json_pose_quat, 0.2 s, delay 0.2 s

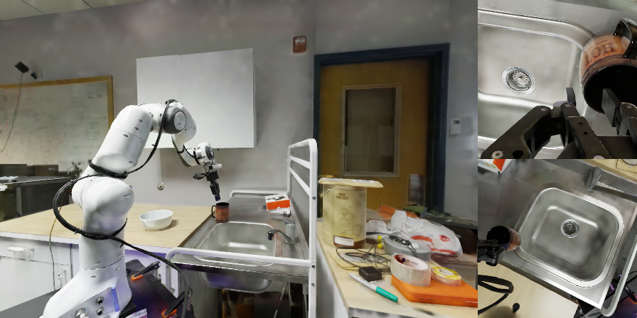R 618 185 146, 9 -28 -96, 79 61 -10, 35. Camera -138 -680 428, 74 67 -4, 67 -74 -1
{"arm": {"position": [0.618, 0.185, 0.146], "rotation": [0.100, 0.431, 0.890, -0.107], "gripper": 0.035}}

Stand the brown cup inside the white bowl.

{"arm": {"position": [0.628, 0.172, 0.112], "rotation": [0.102, 0.431, 0.891, -0.102]}}
